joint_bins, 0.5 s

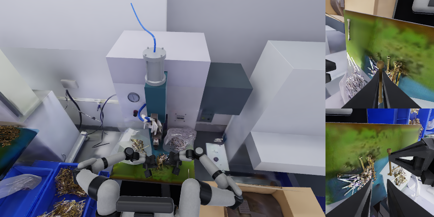R joints -16 57 -26 -117 -44 -56 -44, 370 -77 148, 3 63 -77, 5 77 63, 24. L joints -46 46 -70 -100 -47 -34 -26, 360 2 105, 0 -62 -79, -12 78 -61, 5. Camera -122 -59 1201, 69 2 -72, 3 -100 0

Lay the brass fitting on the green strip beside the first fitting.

133 116 127 131 121 130 131 68 130 119 130 133 109 106 143 2
